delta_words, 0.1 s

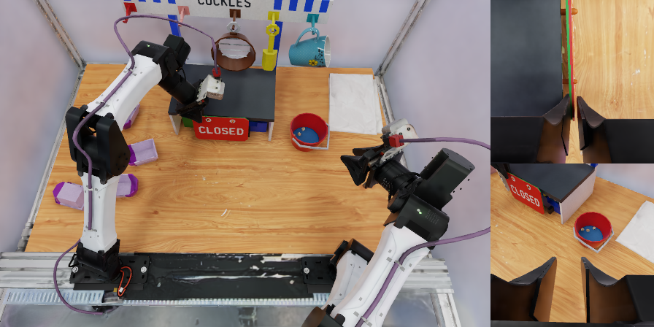R 252 592 329, -51 23 83, 85 -2 52, 29. L -120 727 525, 59 80 -7, -8 -4 -100, 8. Camera 855, 1 89 46, 100 -2 0

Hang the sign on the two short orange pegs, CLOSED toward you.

R tipaway 0 open 1 L left 7 up 10 tipaway 1 tipleft 1 open 12
